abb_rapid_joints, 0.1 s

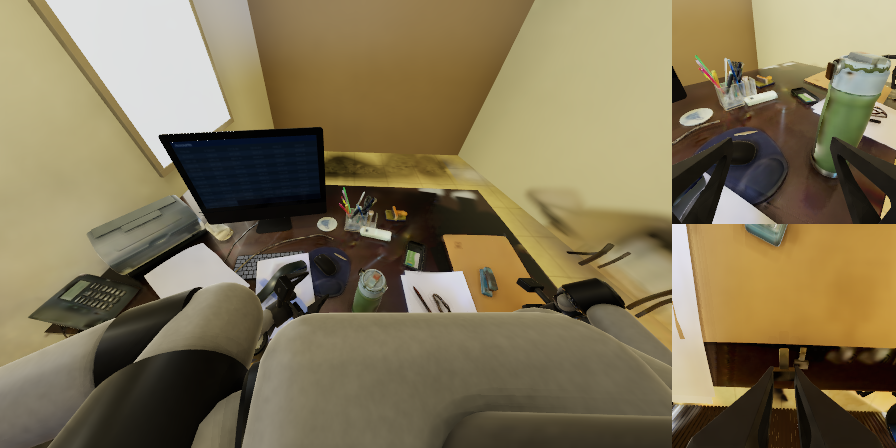R joints 47 60 49 -118 17 74 -49, 237 -524 66, 7 0 -100, -1 -100 0, 19. L joints 29 88 -30 -132 21 -39 5, 308 112 179, 67 -74 -11, -74 -67 1, 89. Torso joints 709. Base. Camera 62 60 683, 70 -1 -72, -1 -100 1
T_ROB_R: MoveAbsJ [47.2,60.4,49.2,-118.1,16.9,73.9,-49.4], vmax, fine, tool0;
T_ROB_R: g_MoveTo 18.5;
T_ROB_L: MoveAbsJ [29.4,88.0,-30.3,-132.4,20.8,-39.0,5.1], vmax, fine, tool0;
T_ROB_L: g_MoveTo 88.8;
Set_torso [709.3];
Set_base [0.0,0.0,0.0];

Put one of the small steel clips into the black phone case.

T_ROB_R: MoveAbsJ [40.4,59.0,42.7,-121.5,15.6,76.3,-47.4], vmax, fine, tool0;
T_ROB_R: g_MoveTo 6.0;
T_ROB_L: g_MoveTo 89.9;
